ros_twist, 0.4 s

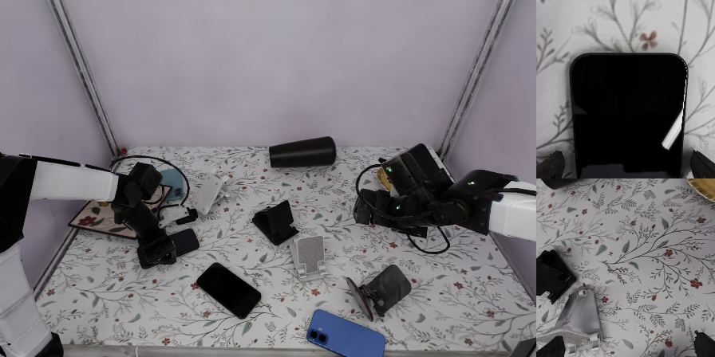R 294 -213 170, 62 17 -76, -5 -97 -25, 95. L 328 283 14, 13 -23 -97, -87 -49 0, 95. Camera -172 1 668, 76 3 -65, 3 -100 -1

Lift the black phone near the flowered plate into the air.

right_twist: {linear: {x: 0.021, y: 0.078, z: 0.043}, angular: {x: 0.34, y: 0.36, z: 0.05}}
right_gripper: {position: 0.095}
left_twist: {linear: {x: 0.000, y: 0.000, z: 0.000}, angular: {x: 0.02, y: -0.01, z: -0.02}}
left_gripper: {position: 0.040}
